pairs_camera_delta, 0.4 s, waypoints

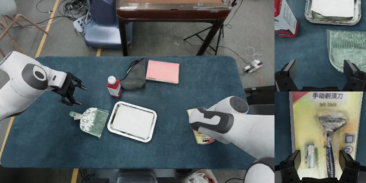R 372 178 839, -1 40 92, -98 17 -8, 58. L -287 22 748, 47 40 79, -20 92 -35, 70. Camera 860, 0 -39 -92

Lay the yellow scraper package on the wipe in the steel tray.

R: position x=+0 y=+0 z=-4 rotation rx=+0.2 ry=+0.0 rz=+0.1 grip=-43 | L: position x=+62 y=-39 z=-36 rotation rx=+0.7 ry=-12.0 rz=+0.8 grip=+1
